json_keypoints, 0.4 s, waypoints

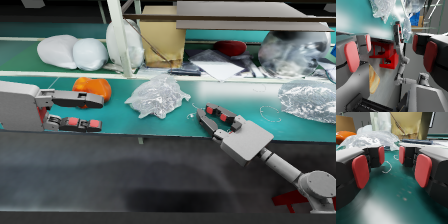R 667 -164 33, 80 60 -5, 60 -80 -1, 47. L 536 260 139, 18 -93 -31, 0 -32 95, 106. Base. Head 0 46. Camera 137 1 574, 69 0 -72, 1 -100 0
{"right": {"points": [571.6, -236.7, 39.5, 647.2, -137.9, 33.7, 687.3, -191.1, 32.8]}, "left": {"points": [514.6, 372.0, 176.4, 536.0, 240.0, 198.5, 536.5, 280.3, 79.1]}, "base": [0.0, 0.0, 0.000], "head": [0.000, 0.799]}

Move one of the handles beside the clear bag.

{"right": {"points": [570.8, -234.6, 36.4, 650.0, -140.6, 30.5, 682.6, -183.7, 29.8]}, "left": {"points": [514.7, 372.2, 176.4, 535.9, 240.1, 198.4, 536.5, 280.4, 79.1]}}
